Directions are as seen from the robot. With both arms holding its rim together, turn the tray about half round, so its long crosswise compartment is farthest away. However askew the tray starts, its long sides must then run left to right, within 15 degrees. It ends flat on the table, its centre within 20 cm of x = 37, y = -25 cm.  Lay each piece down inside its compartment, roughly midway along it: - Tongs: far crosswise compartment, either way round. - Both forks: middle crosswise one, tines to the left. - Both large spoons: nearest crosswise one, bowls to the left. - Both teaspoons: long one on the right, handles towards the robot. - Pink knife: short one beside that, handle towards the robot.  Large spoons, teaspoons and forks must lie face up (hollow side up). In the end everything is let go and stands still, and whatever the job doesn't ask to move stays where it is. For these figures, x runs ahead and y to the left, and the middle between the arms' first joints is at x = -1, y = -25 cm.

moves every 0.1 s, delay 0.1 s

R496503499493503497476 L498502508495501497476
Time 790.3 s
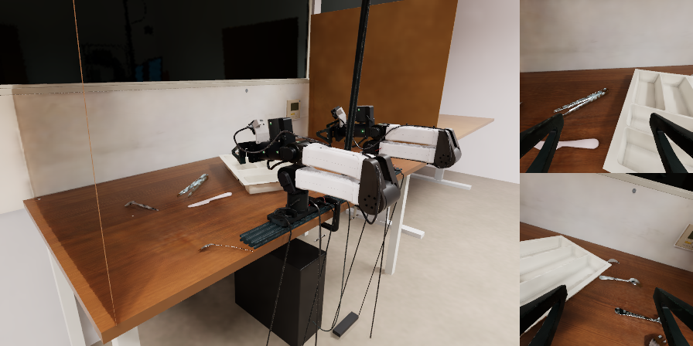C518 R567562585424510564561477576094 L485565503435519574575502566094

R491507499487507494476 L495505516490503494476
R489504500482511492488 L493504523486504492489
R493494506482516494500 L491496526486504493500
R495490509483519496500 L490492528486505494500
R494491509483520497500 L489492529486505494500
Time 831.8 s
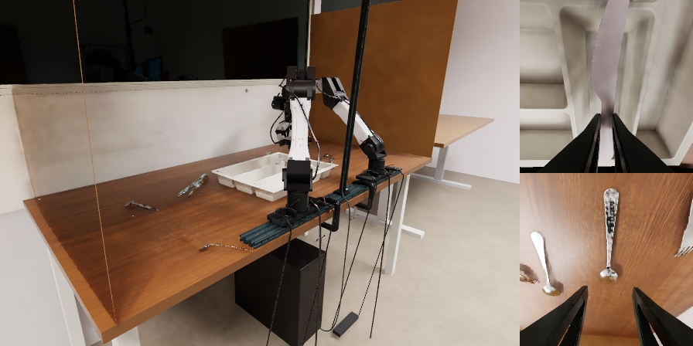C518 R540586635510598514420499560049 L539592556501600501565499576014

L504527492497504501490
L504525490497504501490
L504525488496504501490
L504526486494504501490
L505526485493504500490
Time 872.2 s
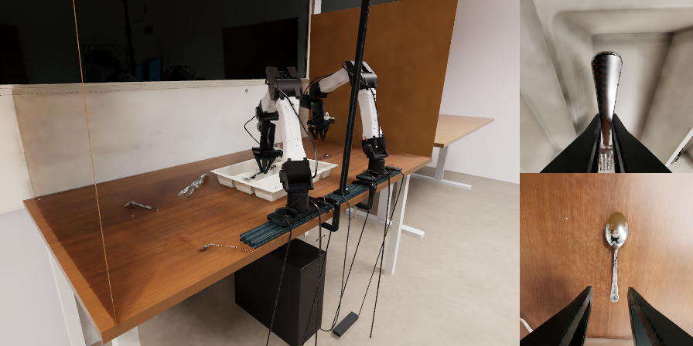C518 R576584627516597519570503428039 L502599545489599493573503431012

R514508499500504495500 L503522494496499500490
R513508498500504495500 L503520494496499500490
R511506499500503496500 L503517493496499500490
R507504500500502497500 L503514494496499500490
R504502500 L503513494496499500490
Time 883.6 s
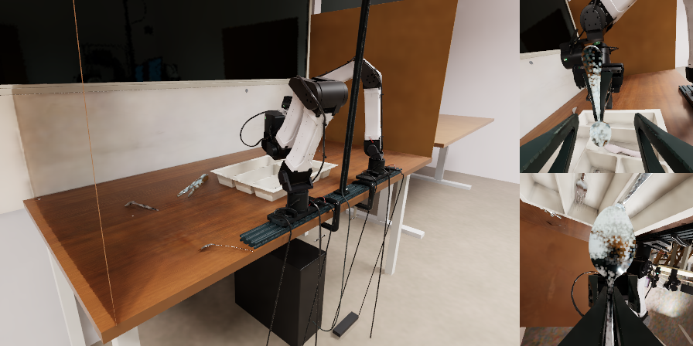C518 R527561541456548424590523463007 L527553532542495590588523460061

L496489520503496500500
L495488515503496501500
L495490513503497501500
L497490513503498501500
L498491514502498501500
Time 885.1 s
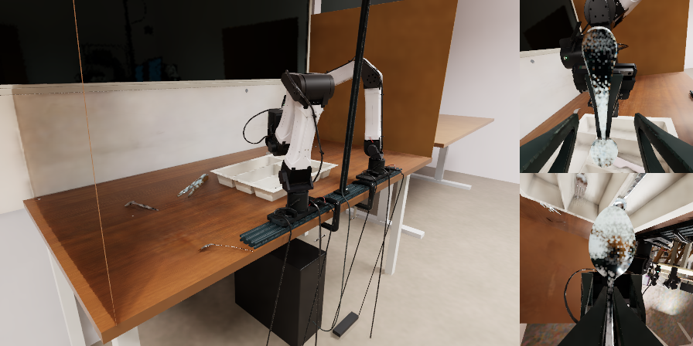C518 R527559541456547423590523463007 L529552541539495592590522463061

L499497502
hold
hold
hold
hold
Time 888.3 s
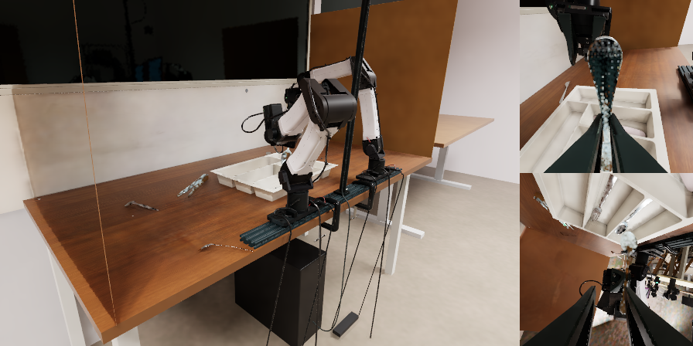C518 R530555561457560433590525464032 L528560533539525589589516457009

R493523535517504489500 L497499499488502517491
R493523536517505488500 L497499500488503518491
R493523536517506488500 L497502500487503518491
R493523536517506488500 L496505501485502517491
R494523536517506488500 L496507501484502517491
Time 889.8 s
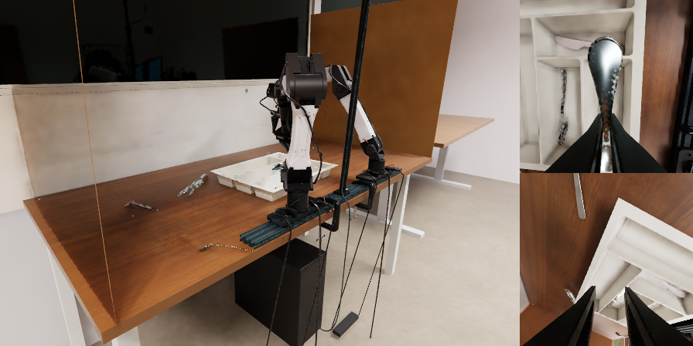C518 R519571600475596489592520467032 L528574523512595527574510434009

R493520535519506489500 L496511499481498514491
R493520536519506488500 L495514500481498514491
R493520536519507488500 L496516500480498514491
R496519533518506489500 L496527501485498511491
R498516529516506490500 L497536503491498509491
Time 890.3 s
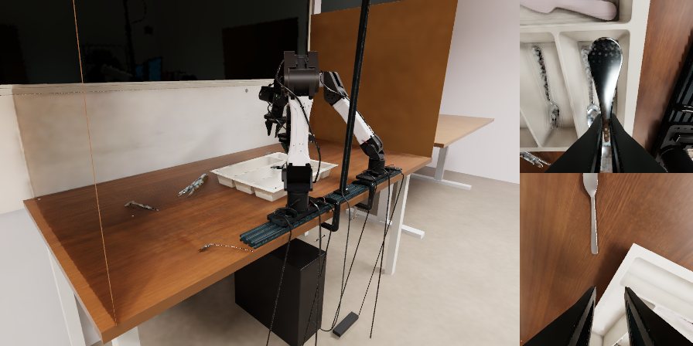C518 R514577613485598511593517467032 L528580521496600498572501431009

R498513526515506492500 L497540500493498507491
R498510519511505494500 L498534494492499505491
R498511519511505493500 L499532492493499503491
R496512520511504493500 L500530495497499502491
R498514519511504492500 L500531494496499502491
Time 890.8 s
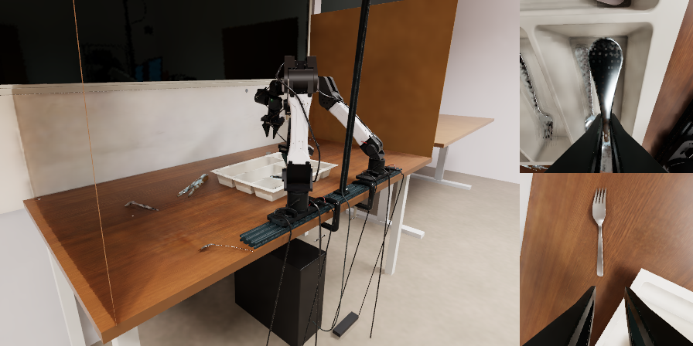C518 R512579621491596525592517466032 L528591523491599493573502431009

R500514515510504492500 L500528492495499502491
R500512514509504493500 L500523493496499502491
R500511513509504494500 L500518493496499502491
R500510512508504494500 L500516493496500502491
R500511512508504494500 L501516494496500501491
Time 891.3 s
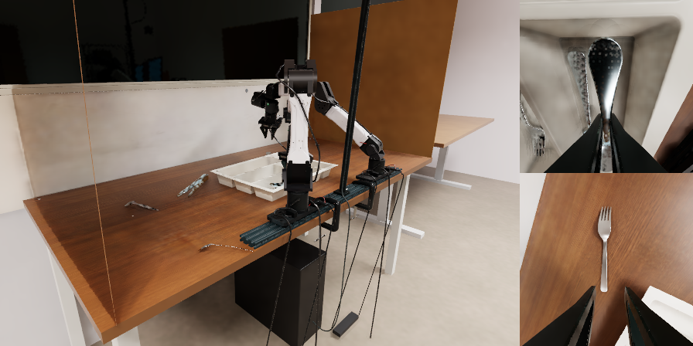C518 R511582626497594534593516465032 L527598522490599492573502432009

R500511511508503494500 L501516494496500501491
R500511510507503494500 L501516493496500501491
R500510509507503495500 L501515493496500501491
R501509507506503495500 L501513493496500501491
R501508504504503496500 L500511493497500501491
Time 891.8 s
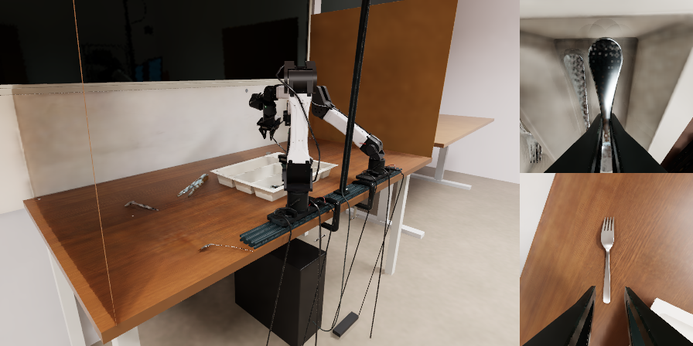C518 R510583630500592539592515465032 L527600523490599492573502432009

R501508503504502497500 L501510493497500501491
R502508501503502497500 L501510493497500501491
R503508500502502496500 L500507495
R504506499502502496500 L500505497
R502505500502502497500 L500502499
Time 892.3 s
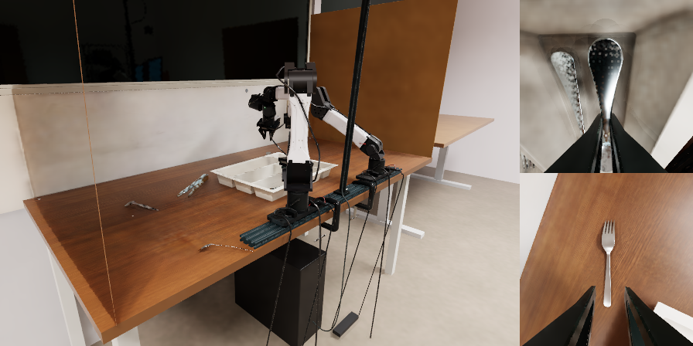C518 R510584631501591541592514465032 L528603521490599490573500431009

R500505501
R501505502
R500503501
hold
R500498500
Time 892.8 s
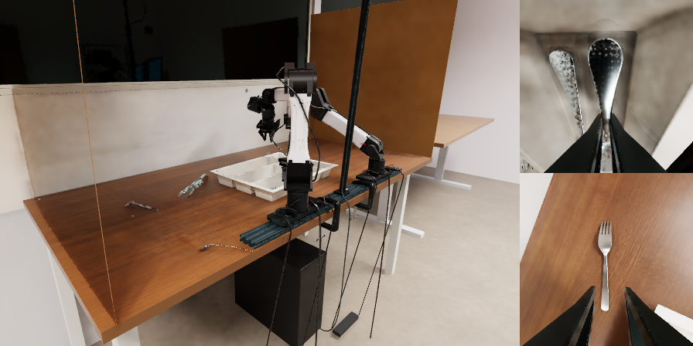C518 R511585631504591542592512463032 L528603521489599490573501432009

hold
hold
hold
R499507502 L500500500500500500514
R497515504500501500500 L500500500500500500514
R498524505 L500500500500500500510
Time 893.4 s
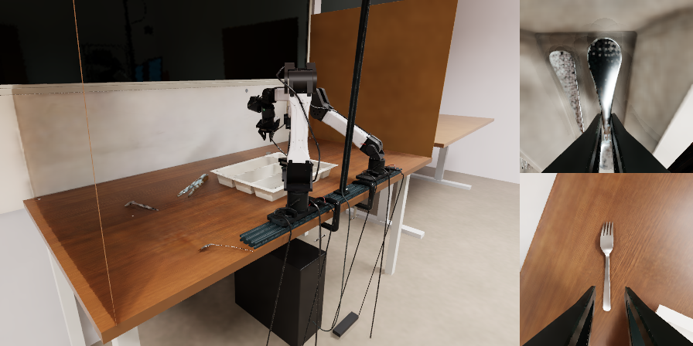C518 R510585631503590543592514463032 L528603521489599490573501432016

R499532506
R501535506498502498500 L500493501
R503535506498502497500 L500487501
R502540509498502497500 L500473504
R501544513498502497500 L501460511
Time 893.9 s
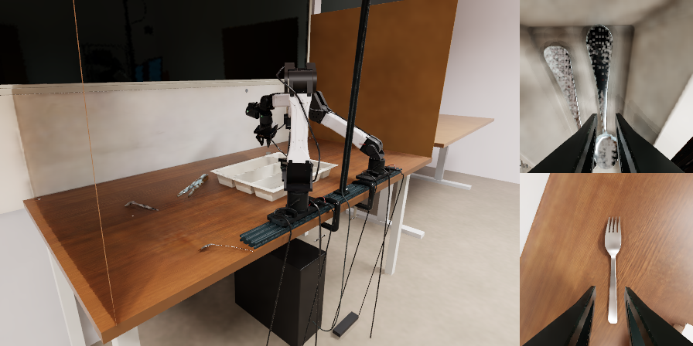C518 R507594633502590544592515463032 L527602519489598486573499432021

R501539512 L501460518506500499500
R502524512 L502460517508500499500
R501508511 L502463511506500499500
R499500510502501503500 L502465509506500499500
R500499508 L502472511507499499500
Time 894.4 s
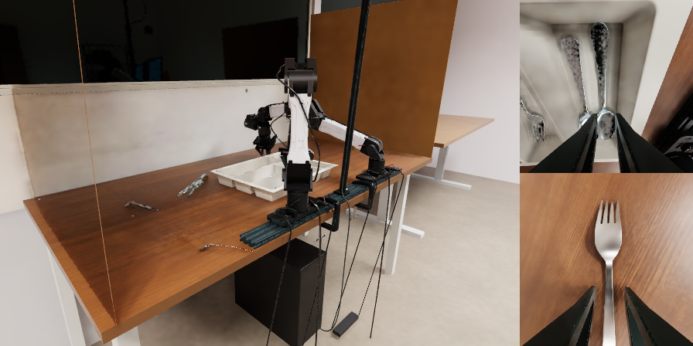C518 R507607635506591542592512462032 L528592520489598484573498432021

R504502505 L502475509506499499500
R506502504 L502476508505500499500
R506501505 L502475508506500499500
R505500505 L502475509506500499500
R505500505 L502475508506500499500
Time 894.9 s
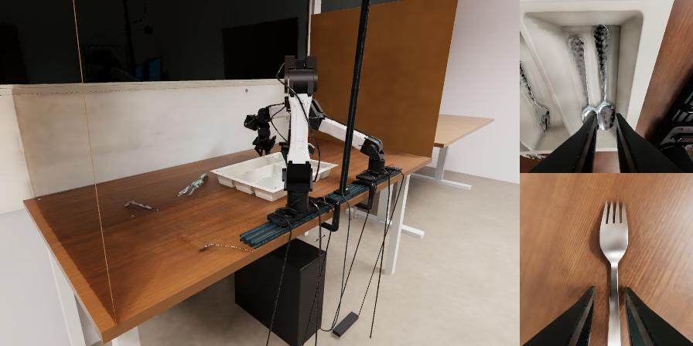C518 R506608635505590543592513462032 L528587520489598485573498432021

R506501505 L502476508506500499500
R506501505 L502477507506499499500
R506501505 L502479507506499499500
R506501504 L502482507506500499500
R506501504 L502484507506500499500
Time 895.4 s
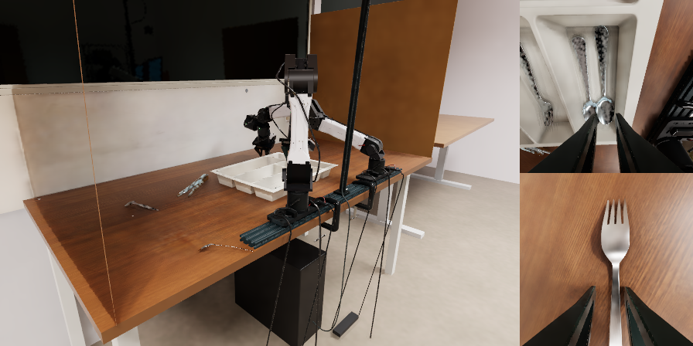C518 R506608636504590543591514462032 L528583520488598485573498432021

R506501504 L501484507506500499500
R506501503 L501484507505500499500
R506501503 L501485507505500499500
R505501503 L501488506505500499500
R504501502 L501493503
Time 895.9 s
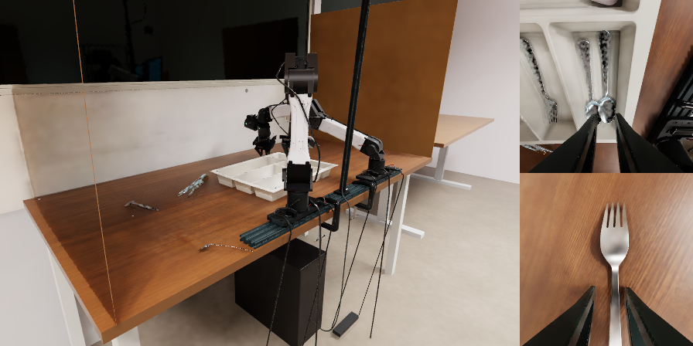C518 R506608637504590543591514461032 L528581522489599489573500432021

R503501501 L500497501
hold
R500501497
R500501497
R499502497499499500467 L499496501505500497540
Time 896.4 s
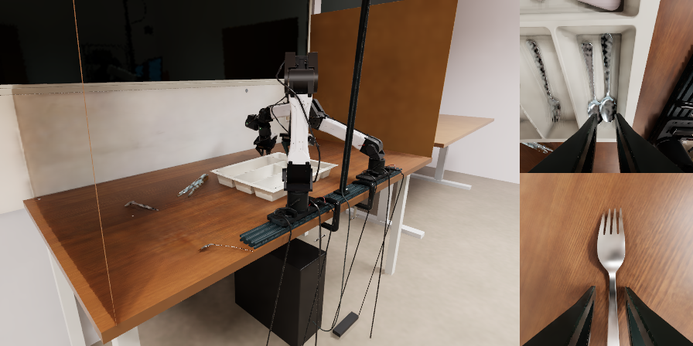C518 R507608638505590543591514461032 L528579522489599490573501432021

R499503498499499500467 L497491502511500495540
R497502498499499501489 L497488500515500492519
R497501498499499501492 L496491497514500490500
R497501498499500501492 L497495495512501490500
R497501498499500501492 L498497496512501489500
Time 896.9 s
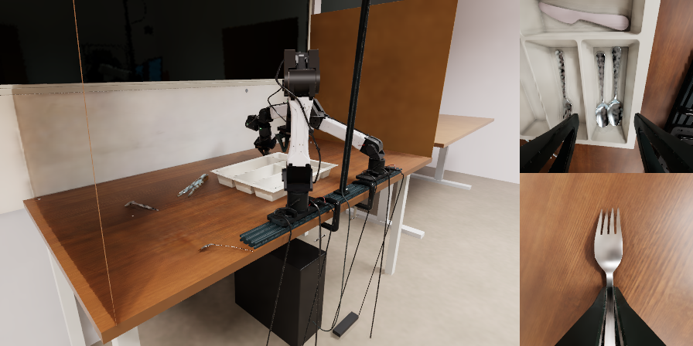C518 R508608637506590543591512461009 L527572524495599510574510434061

R496501498 L499497496513502489500
R496501499 L500497496513502489500
R498486497 L501497496513503489500
R501472495 L502497497512503488500
R500473497 L503502497507503491500
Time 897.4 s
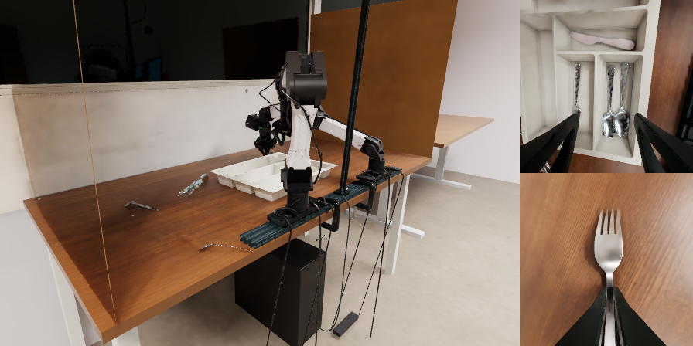C518 R509608636507591541592510461009 L524567524506594533576517437061

R499460499503500504492 L504504497506503492500
R500446498503500505492 L503505498506503492500
R502433496504500506492 L502502497508502491500
R497438501506500507492 L503504498505502493500
R497438496504500509492 L503502498507503492500
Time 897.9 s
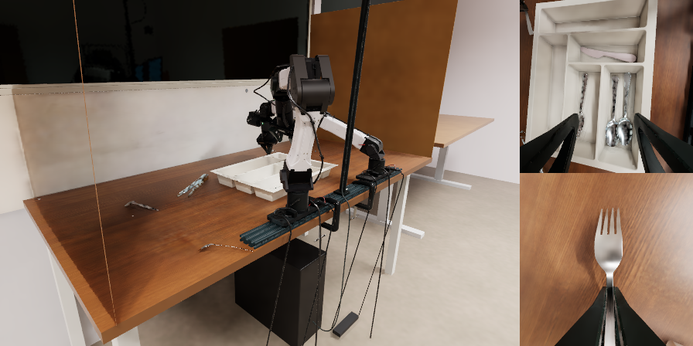C518 R512601633509593536592506461009 L524563525513588545577520440061

R501442488500500509492 L502501499510502491500
R503443477496500510492 L501498499513502489500
R504444471494500511492 L503496499514503488500
R502456477496500510492 L505501499509504490500
R501462473494500510492 L506502498508505491500
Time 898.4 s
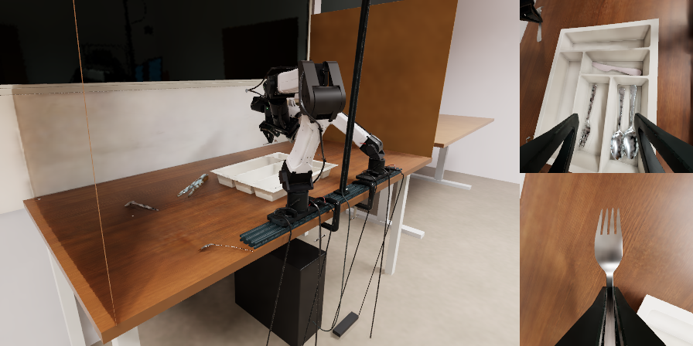C518 R514585626501595530592511462009 L522559525519577561580524445061

R502465467491500510492 L505501499509504491500
R501467468492500510492 L503501499509503491500
R501464464490499511492 L504500499509504490500
R501464459489499513492 L504500500510504490500
R501468461489499512492 L505501500509504491500
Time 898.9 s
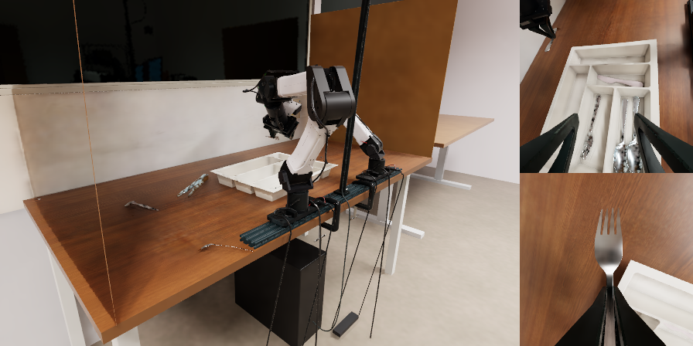C518 R516578615493598516591513461009 L521555526525566571581526448061

R500469458488499513492 L505500499510504490500
R499470456487499514492 L504499499511503489500
R499473460488499512492 L504501499509503490500
R499471459488499513492 L505500498509504489500
R500471456486499513492 L504500499510503488500
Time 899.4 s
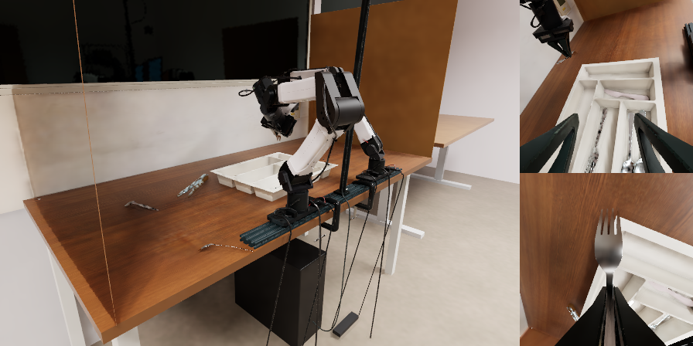C518 R518572601481598498590516460009 L520551526529550581582530452061

R500473459488499512492 L504501498508503489500
R499471458487499513492 L505501497508503487500
R500471455486498514492 L503500498509503487500
R501474459487499512492 L503502498507503487500
R501472457486498513492 L504503497506503487500
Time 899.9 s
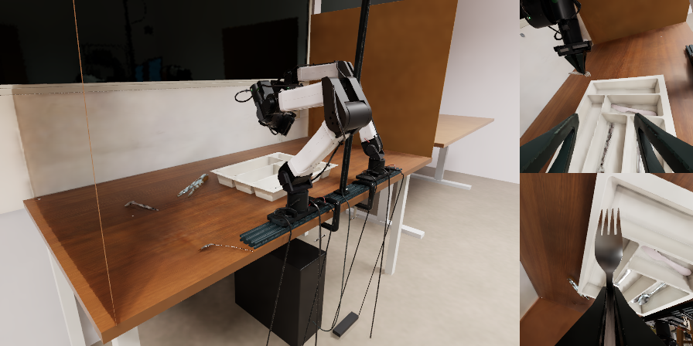C518 R519566586470593480589519458009 L518546527533533589584533457061

R502472455485498513492 L503502498507503487500
R502474458486498512492 L503504497506503487500
R502473456485498512492 L503506497504503486500
R503472454484498513492 L502506497504503486500
R504475458485499511492 L502507497503502488500
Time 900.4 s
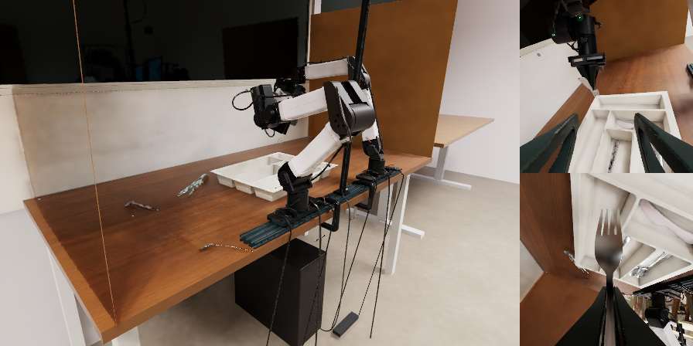C518 R521560572460584463587522456009 L518542528536515592586534461061

R504473456484498512492 L502509496501502487500
R504472454483498512492 L501509497501502488500
R505475457484498510492 L499510497501502489500
R506473455483498511492 L499511499500502488500
R507473453482498511492 L500512501500502488500
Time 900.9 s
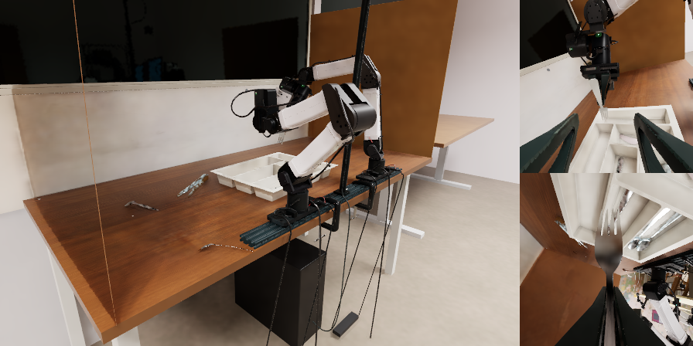C518 R522554557451570448585526454009 L518537527538501592586535464061

R508475457483498509492 L499514502498501488500
R507479470488499506492 L504514514497501487500
R505485483492499503492 L508511523499501489500
R503489489495500501492 L505513522497499490500
R503491491497499502492 L501515521495496491500
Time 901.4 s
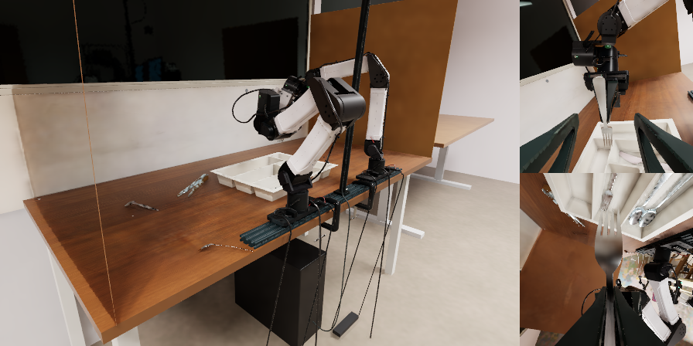C518 R523550547446557439583526451009 L521536532542492590587531462061

R503492492 L501511521496496494500
R503492492 L502508521497497496500
R502493494 L500504519499496498500
R501494496 L499499517500496499500
R500498499 L498500512500497500500
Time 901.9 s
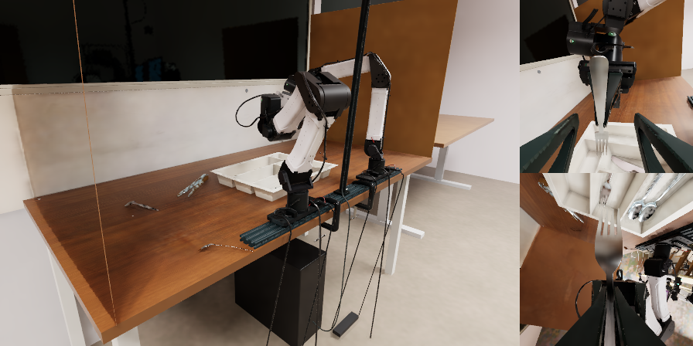C518 R523548545445555437583526451009 L524539539541494591589524461061

L497500510
L499502510
L500502511
L500502512
L500501512
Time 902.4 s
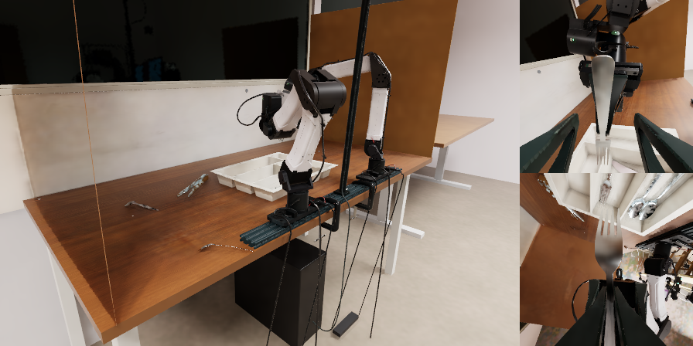C518 R523547545445555437583526451009 L524538542541494591589523462061

L499502509
L498502506
L498502504
L498502503
L498502503
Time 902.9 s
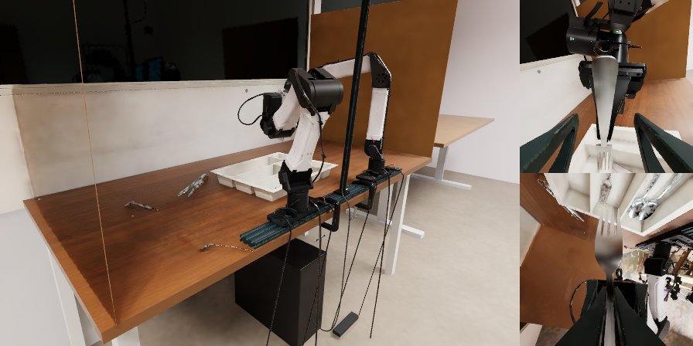C518 R523547545445555437583526451009 L525538544540494592590523462061

L498502503
L499502503
L499501502
hold
hold
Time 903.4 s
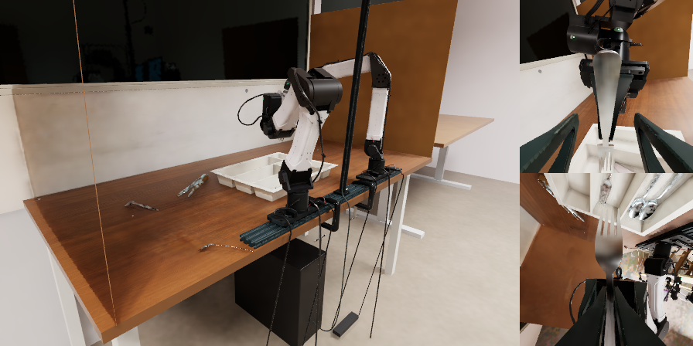C518 R523547545445555437583526451009 L524539545539494592590524463061

hold
hold
L500500500500500499460
L500500500500500499460
L500501500500500499460
L500501500500500499477
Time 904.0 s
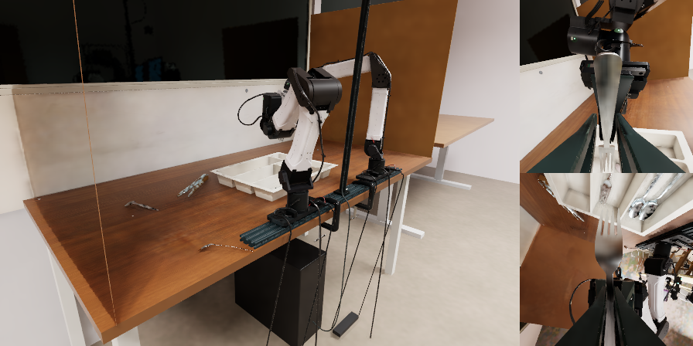C518 R523547545445555437583526451009 L524539545539494592590524463017

L500501500499499499488
L500501499499499499488
L500501499500499499488
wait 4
R501500499500500499534
R500500499500500499534
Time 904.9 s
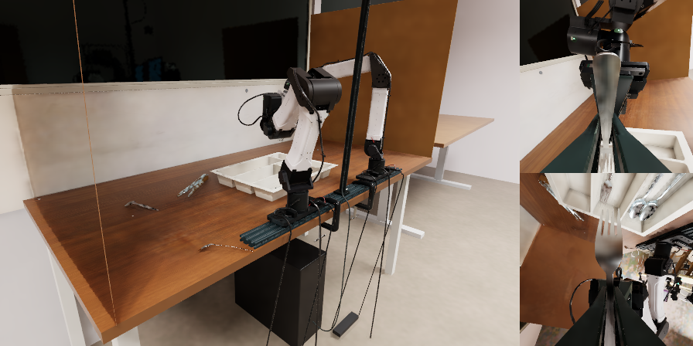C518 R523547545445555437583527451014 L524539545539493592590524464012

R500500500500500500523
L502502498
L502502498
L502501499
L502501499
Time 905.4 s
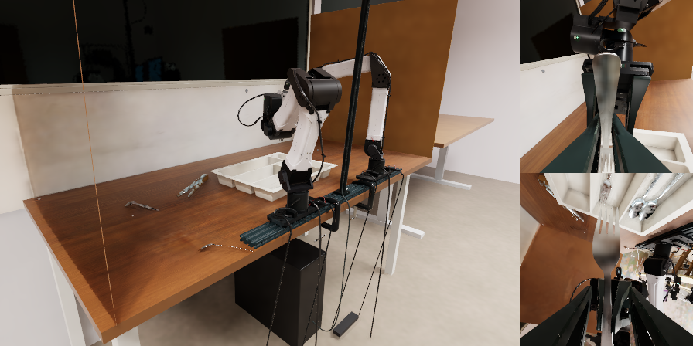C518 R523547545445555437583526451042 L524539545537493593591523465012

R505495507
R511489513
R515480522 L496506490495502504490
R514472530503501505500 L490512481490501506490
R513476535504503507500 L490511484488501509490
R512483538504505507500 L494506491490503513490
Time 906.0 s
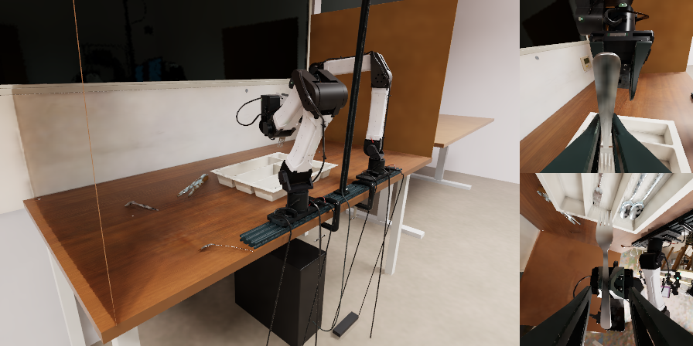C518 R531543550447557437583520448042 L523544541538505592591518462012

R512489540503508506500 L494502500490503515490
R512491541503510505500 L491498502490503518490
R512493542502512504500 L489498503490503519490
R512493542502513504500 L486500505490502520490
R513493542502513504500 L484505507488501519490
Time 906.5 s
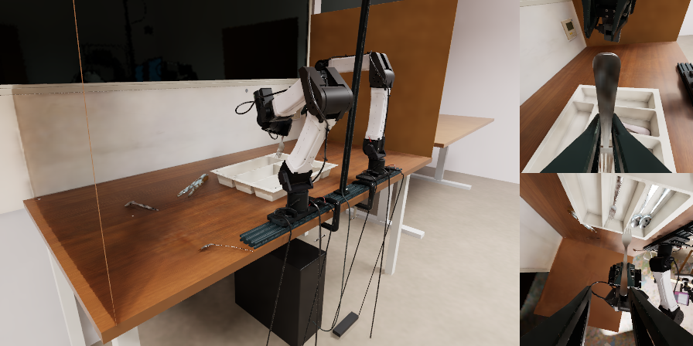C518 R537541567437556447574523437042 L522552538541534585587515452012

R514493541502513503500 L484509507486500519490
R514493541502513503500 L484509507486501519490
R514493541502514503500 L486510507485501519490
R514495542501514502500 L486511507484502518490
R513495543501514502500 L485512506483501517490
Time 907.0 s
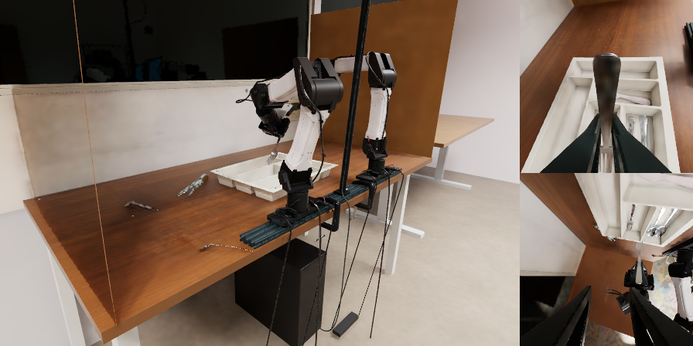C518 R544540583427556461559524423042 L519559538534562571583516446012

R507495531501510502500 L484513506482501517490
R502496518501505502500 L485513506482501517490
R499495509 L485514506482501517490
R498495507 L485514505481501516490
R499495507 L484515504481500516490
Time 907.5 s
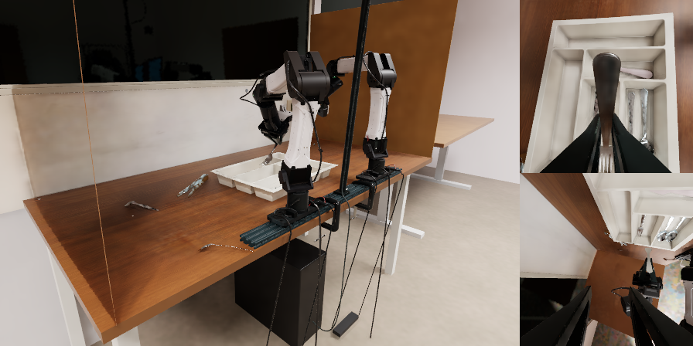C518 R547540590424556468552525419042 L516567537523584548578514439012

R499495507 L484515505481500516490
R499497506 L485515504480500515490
R499498503 L485515504480500515490
L484515504480500515490
L484515504480500515490
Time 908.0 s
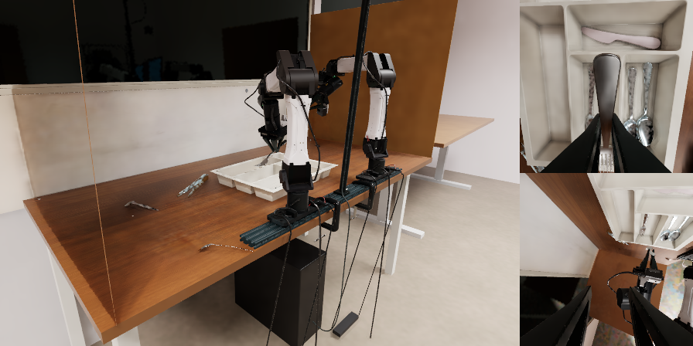C518 R547539592423555469551526418042 L513575537509597520574507434012

L485519504480499515490
L485522504480499516490
L487530503485499513490
L488535504490499510490
L491536502492498508490
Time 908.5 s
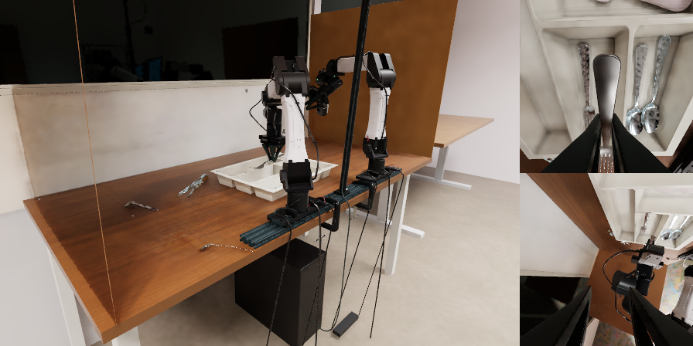C518 R547539592422555469551526418042 L510585538495600496572501431012

L494530497493499505490
L497530494493499504490
L497527496496499503490
L498527496496499502490
L499524494495499502490
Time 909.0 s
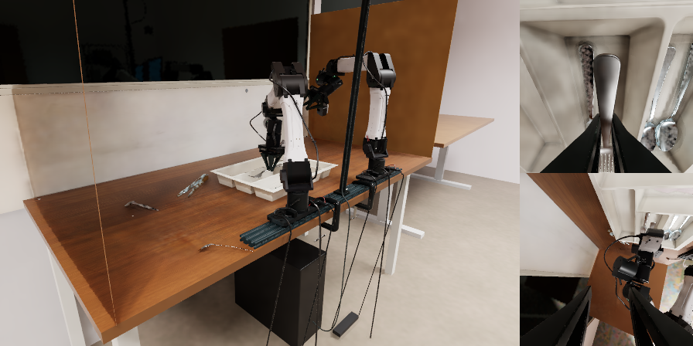C518 R547539592422555469551526418042 L509595539491599494573502431012

L499520494495499502490
L499517495496499502490
L499517495496499501490
L499516495496499501490
L499517495496499501490
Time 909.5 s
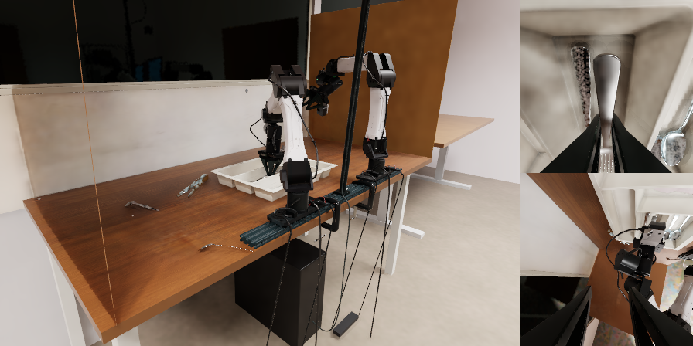C518 R547539592422555470551526418042 L509600539490599493573502432012

L499517495496499501490
L499515494496499501490
L499511494495499501490
L499509494496499501490
L499508495496499501490
